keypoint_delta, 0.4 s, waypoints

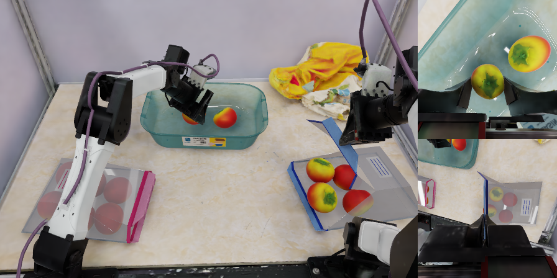R 293 527 549, -30 74 60, 95 23 19, 4. L -47 719 860, 48 77 42, 68 -3 -73, 73. Camera 750, 0 69 72, 100 0 0

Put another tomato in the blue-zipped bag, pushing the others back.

R500500500505501501496499499 L502383477511462524578462476
